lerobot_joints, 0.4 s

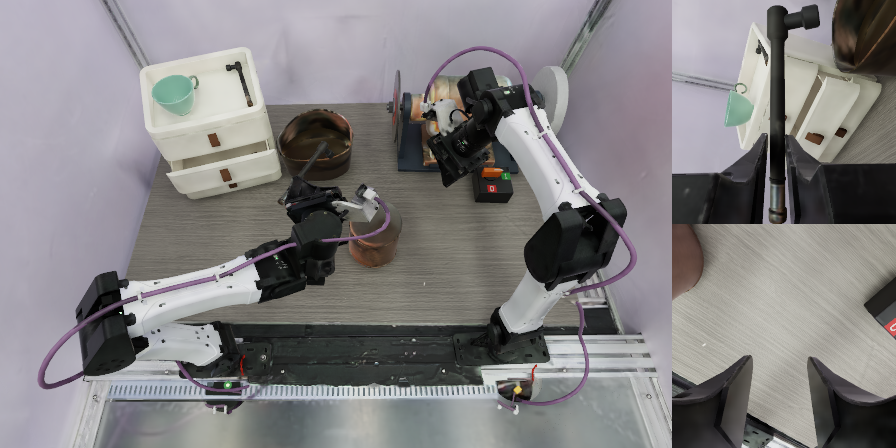R joints 11 98 99 -73 -11 -22, 334 -220 198, 26 24 -94, 58 -81 -4, 42. L joints -67 70 49 9 -66 60, 266 103 294, 100 -2 -8, -8 -35 -93, 11. Camera -175 30 909, 49 2 -87, -4 -100 -4
{"right_j1.pos": 11.3, "right_j2.pos": 97.8, "right_j3.pos": 98.7, "right_j4.pos": -73.2, "right_j5.pos": -10.5, "right_j6.pos": -22.3, "right_grip.pos": 48, "left_j1.pos": -67.1, "left_j2.pos": 70.0, "left_j3.pos": 49.3, "left_j4.pos": 9.3, "left_j5.pos": -66.3, "left_j6.pos": 59.6, "left_grip.pos": 12}

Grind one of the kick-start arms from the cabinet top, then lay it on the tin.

{"right_j1.pos": 16.1, "right_j2.pos": 99.2, "right_j3.pos": 101.8, "right_j4.pos": -73.3, "right_j5.pos": -10.4, "right_j6.pos": 3.6, "right_grip.pos": 47, "left_j1.pos": -72.1, "left_j2.pos": 83.5, "left_j3.pos": 42.7, "left_j4.pos": 38.2, "left_j5.pos": -69.3, "left_j6.pos": 86.4, "left_grip.pos": 0}
